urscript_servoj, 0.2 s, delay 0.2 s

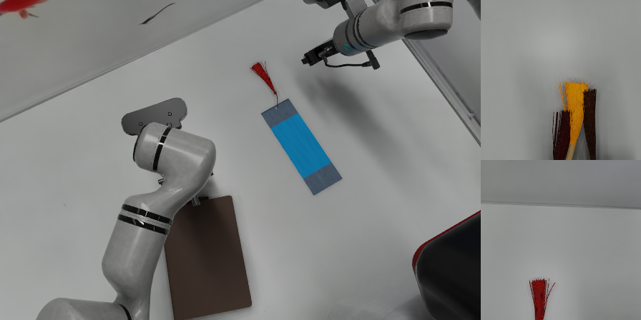R joints 66 79 -143 -83 61 64 60, 465 -157 112, 41 3 -91, 8 -100 0, 19. L joints -47 -97 117 79 131 87 -218, 376 169 42, 14 -2 -99, -15 -99 0, 21. Camera 169 172 806, 24 -13 -96, -48 -88 0
servoj([1.1465, 1.3730, -2.4885, -1.4432, 1.0701, 1.1190, 1.0515]) # right
rq_move(179) # right
servoj([-0.8267, -1.6901, 2.0377, 1.3811, 2.2802, 1.5179, -3.8109]) # left
rq_move(170) # left

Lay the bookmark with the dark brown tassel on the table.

rq_move(175) # right
servoj([-0.8599, -1.7208, 2.0347, 1.2983, 2.2901, 1.4973, -3.8245]) # left
rq_move(168) # left
